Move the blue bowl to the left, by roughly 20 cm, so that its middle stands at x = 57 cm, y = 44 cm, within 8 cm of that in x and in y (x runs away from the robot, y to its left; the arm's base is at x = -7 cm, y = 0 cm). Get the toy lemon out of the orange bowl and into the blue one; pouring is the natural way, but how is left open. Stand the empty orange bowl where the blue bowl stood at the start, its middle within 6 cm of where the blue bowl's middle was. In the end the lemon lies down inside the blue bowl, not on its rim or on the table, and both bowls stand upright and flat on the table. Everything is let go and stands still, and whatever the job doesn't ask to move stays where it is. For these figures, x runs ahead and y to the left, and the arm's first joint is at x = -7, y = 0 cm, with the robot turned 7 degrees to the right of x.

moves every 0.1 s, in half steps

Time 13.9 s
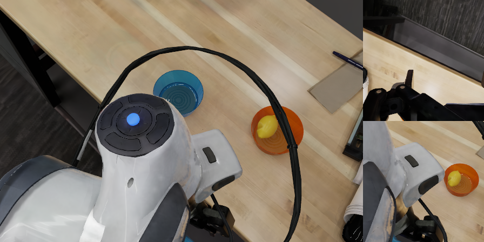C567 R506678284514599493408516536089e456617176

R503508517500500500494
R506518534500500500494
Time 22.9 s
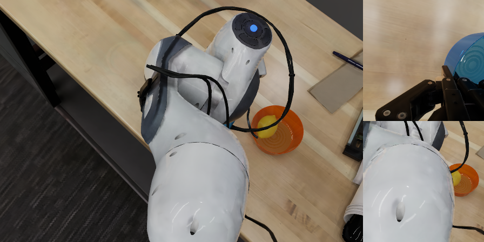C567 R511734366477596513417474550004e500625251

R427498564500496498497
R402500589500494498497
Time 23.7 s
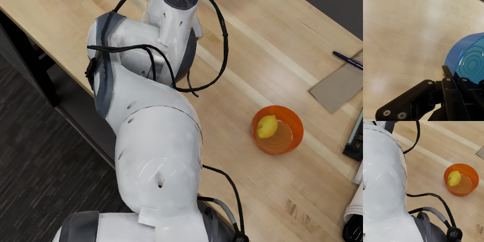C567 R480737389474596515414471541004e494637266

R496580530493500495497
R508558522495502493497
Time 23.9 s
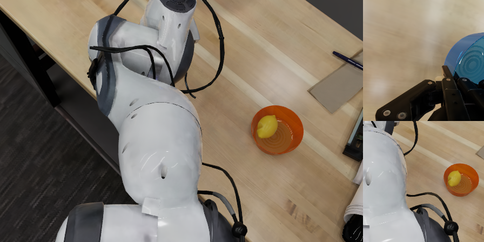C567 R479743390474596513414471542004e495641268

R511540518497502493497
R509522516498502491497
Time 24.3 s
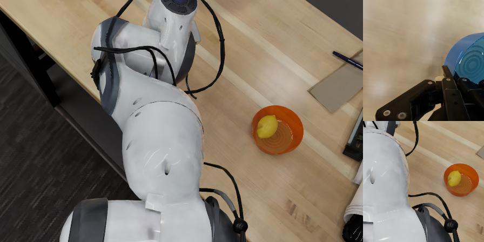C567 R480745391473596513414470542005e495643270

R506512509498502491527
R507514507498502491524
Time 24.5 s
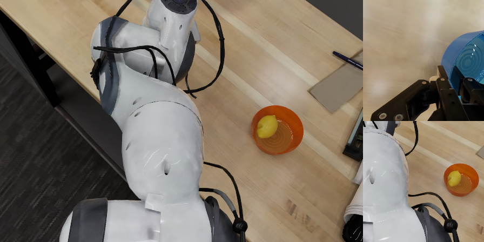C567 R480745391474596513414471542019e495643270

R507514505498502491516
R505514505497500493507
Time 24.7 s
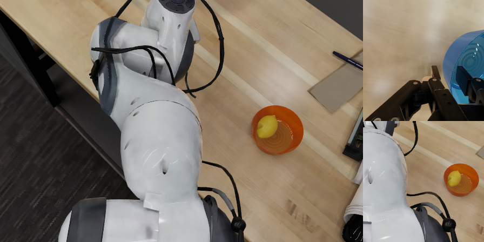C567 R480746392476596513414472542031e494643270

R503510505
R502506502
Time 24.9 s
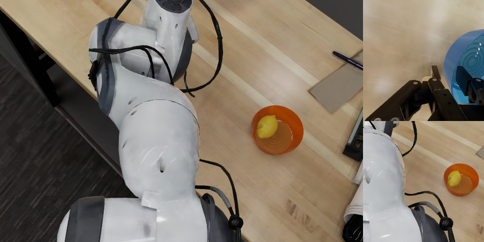C567 R480747392477596513413474542031e494644271

hold
R503498496
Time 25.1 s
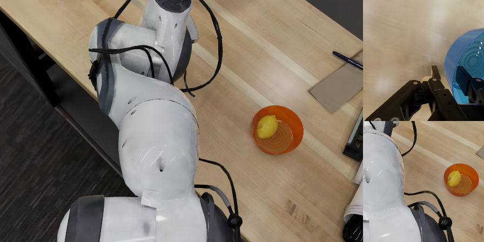C567 R480747393477597513413474542031e494645271

R501496494
R501496494
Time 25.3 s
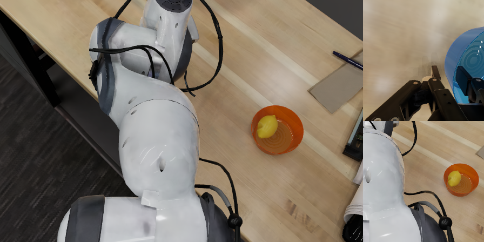C567 R480747393477597513413474543031e494645271

R499498494
R499498494
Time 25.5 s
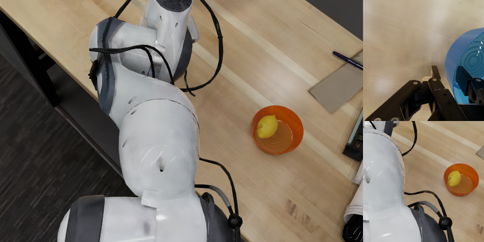C567 R480747393477597512413474543031e494645271

R499498496
R499498496
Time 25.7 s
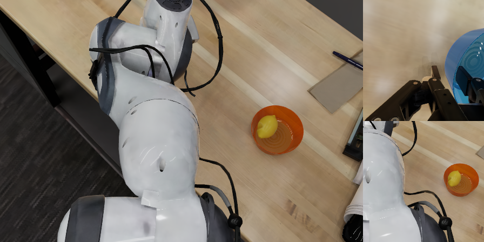C567 R480747392477597512413474542031e494645271

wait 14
R505482495
R509466494
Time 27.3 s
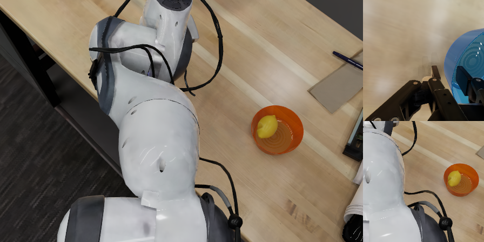C567 R480746392477597512413474542031e494644271

R518428489
R525400484
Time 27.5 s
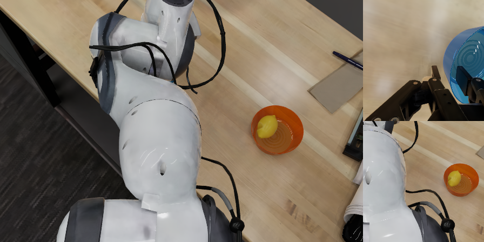C567 R482742392477597512413474543031e494642270

R557386468500496500500
R586384455500492502500
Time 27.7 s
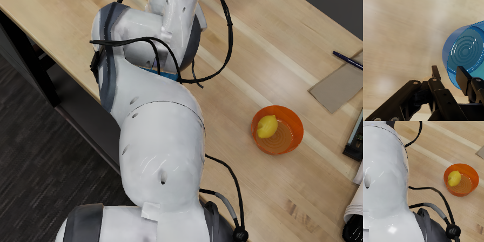C567 R486733390478597511413475542031e495638266

R619420439502486502500
R642458427501482504500
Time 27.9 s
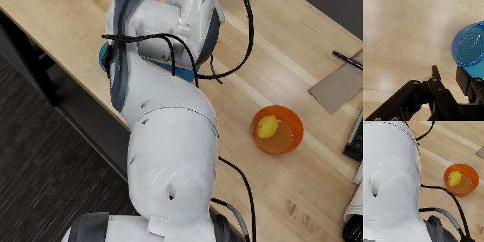C567 R496725386478597511411476540031e497635262

R651490421501476504500
R651504421501472504500
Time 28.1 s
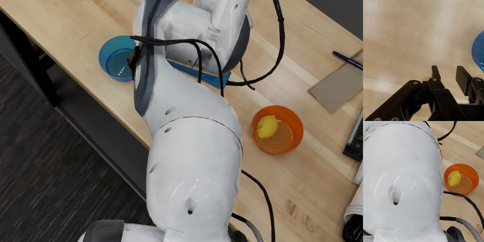C567 R509724380478597509409476535031e501632259

R649506424501470504500
R646500428501468504500
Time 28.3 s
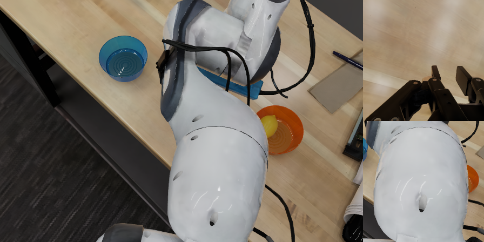C567 R522725373477597506407476529031e505632256

R645496432503466505500
R647494434503466505500
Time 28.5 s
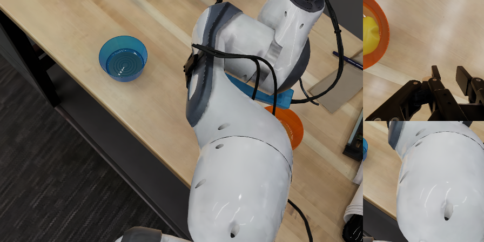C567 R533725366476597504405476521031e509632254

R652492439503468505500
R655492444506470503500
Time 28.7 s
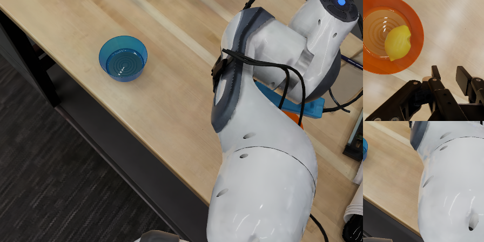C567 R545724359475597501404475515031e512632252

R658496450506474503500
R659504457506478503500
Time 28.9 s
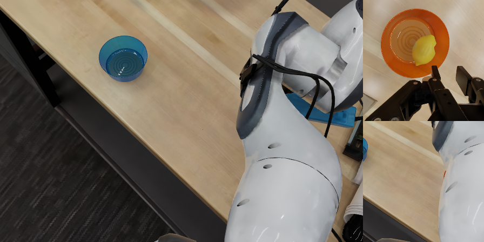C567 R556723353474597501404474509031e516632250

R643520466504484501500
R629532475504488501500
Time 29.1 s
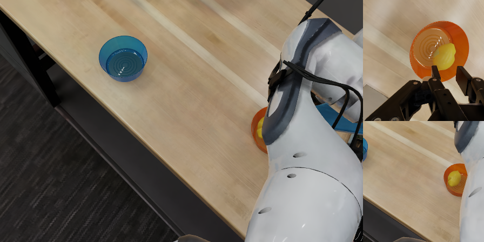C567 R567723348474596500404474506031e520634250

R589544490502490498500
R558550505502492498500
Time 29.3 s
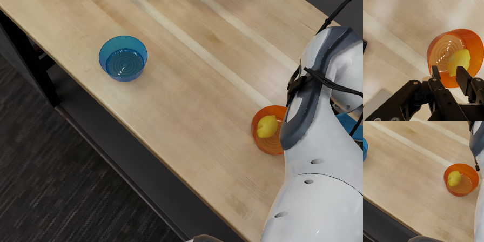C567 R573726345473596500404473505031e522636250

R532540516502494498500
R518528522502494498500
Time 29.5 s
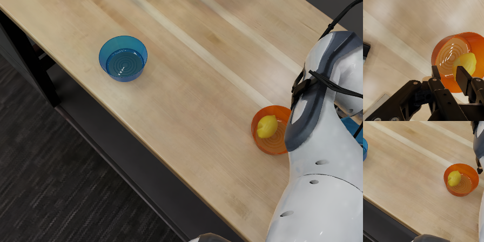C567 R574728345472596499404472505031e523637250

R518516524503496496500
R518510524503496496500
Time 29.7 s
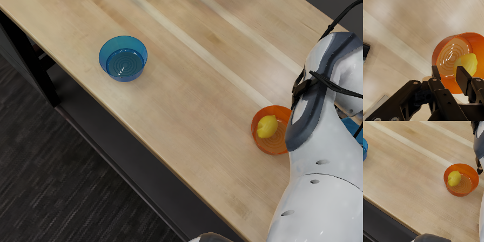C567 R574729345472596499404472505031e524638250

R518508524503496494500
R516510521503496496500
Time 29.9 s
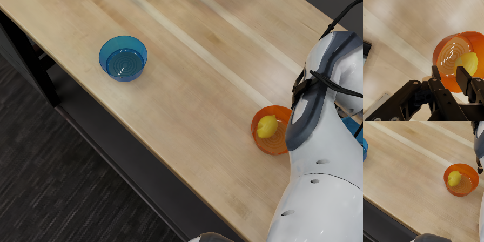C567 R574728345473596500404473504031e524638251

R514512521
R511510516
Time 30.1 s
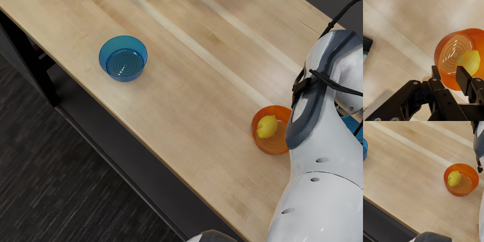C567 R575729347473596500404473503031e524639251

R508508510
R506502503
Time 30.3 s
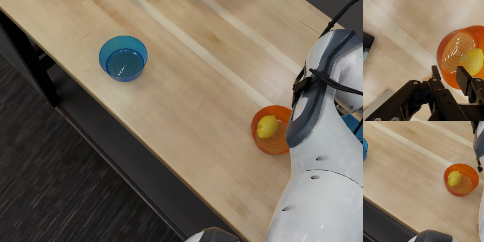C567 R576730348473596500404473503031e525641252

hold
R500496498
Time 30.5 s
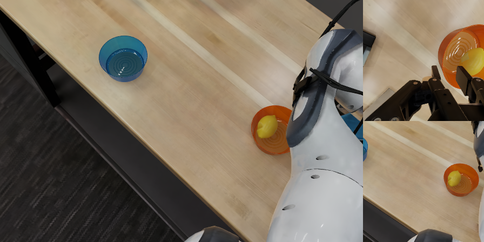C567 R576730348474596500404474502031e525641253

R499496496
R497498495
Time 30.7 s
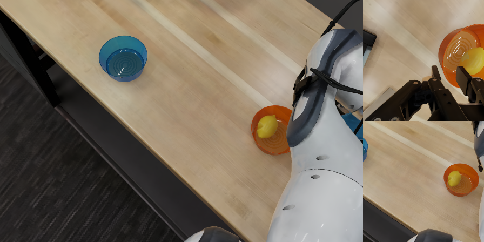C567 R576730348474596500404474502031e525641253

R497498495
R497498495
R497498495
R497498495
R497498495
R497498495
R497498495
R497498495
R497498495
R497498495
R497498495
R496498497
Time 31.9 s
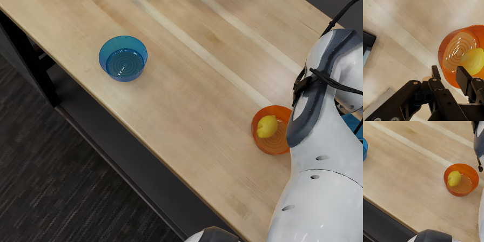C567 R576730348474596500404474502031e525641252

hold
hold
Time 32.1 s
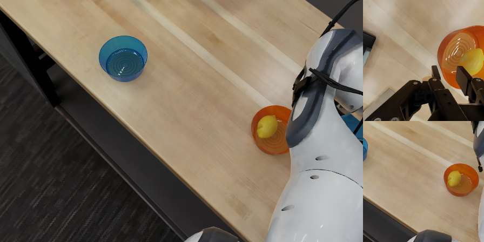C567 R576730348474596500404474502031e525640252

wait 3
R496516501
R491532502502500498500
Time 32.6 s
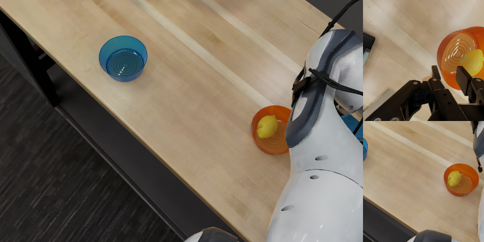C567 R576730347473596499404473502031e525640252

R485558503
R482576507
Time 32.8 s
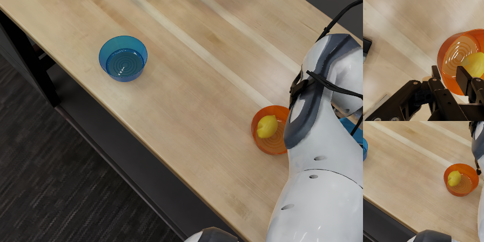C567 R574734347473596499404473503031e525640252

R480580508
R482576511
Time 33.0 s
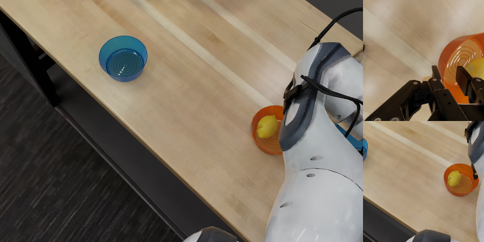C567 R572740346473596499404473503031e524640252

R489560514
R497544518
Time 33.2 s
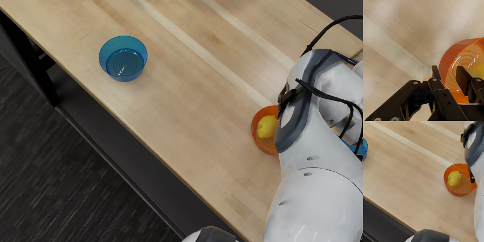C567 R571744345473596499404473503031e524640253

R503528519504500499470
R507518520504500499470
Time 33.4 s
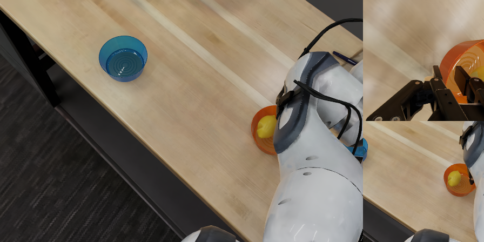C567 R570745345473596498404473503023e524641253

R508514520507500497473
R508512520507500497482
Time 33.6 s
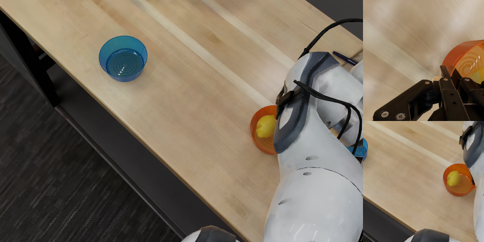C567 R570745345473596499404473503006e524641253

R508512520507500497491
R507512518
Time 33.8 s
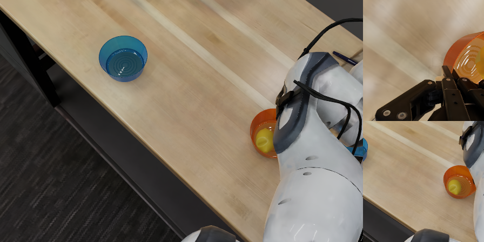C567 R571745346474597499403474502004e524641253

R505512515
R504512513
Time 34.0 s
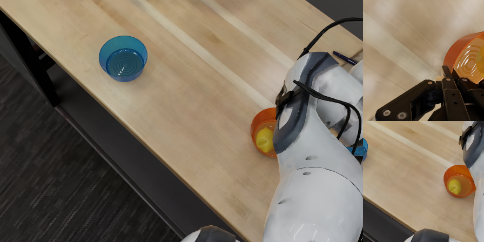C567 R571745346474597500403474502004e524641253

R502512511
R502512511
R502512511
R502512511
R500500508
R500488508
R500464508
